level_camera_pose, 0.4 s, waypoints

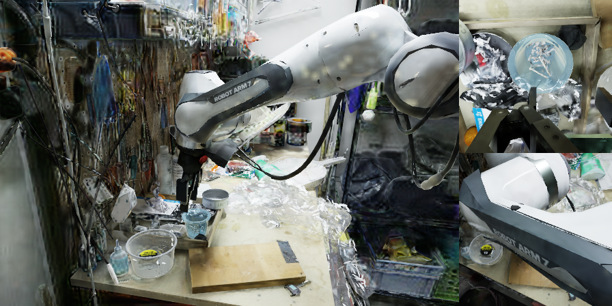R -101 395 746, -10 99 4, -22 2 -98, 64. Camera 506, 1 32 95, 100 -2 0
R475599436490599504478502402064

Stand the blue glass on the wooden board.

R479598442490599503466500406064
